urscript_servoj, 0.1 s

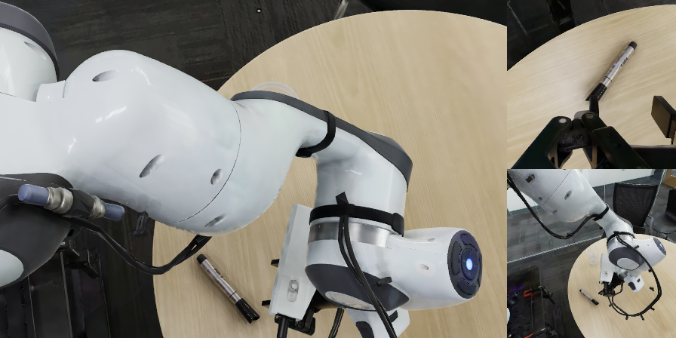R joints 7 42 -17 -103 22 109 3, 493 -29 133, -50 24 -83, 44 90 -1, 56. Camera 413 -234 1114, 9 36 -93, 97 -23 0
servoj([0.1288, 0.7317, -0.2984, -1.7971, 0.3796, 1.9043, 0.0519])
rq_move(94)

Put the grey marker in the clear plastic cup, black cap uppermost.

servoj([0.0154, 0.6830, -0.3490, -1.9407, 0.5984, 2.0170, 0.1926])
rq_move(130)
